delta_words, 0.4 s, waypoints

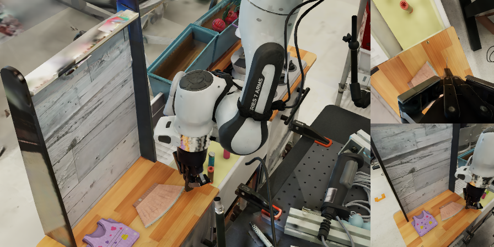R 11 1000 852, -4 100 1, 53 3 -85, 0. Camera 1050, 0 68 74, 100 0 0

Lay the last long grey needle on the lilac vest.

R left 118 up 15 near 110 tipaway 3 ccw 20 close 1
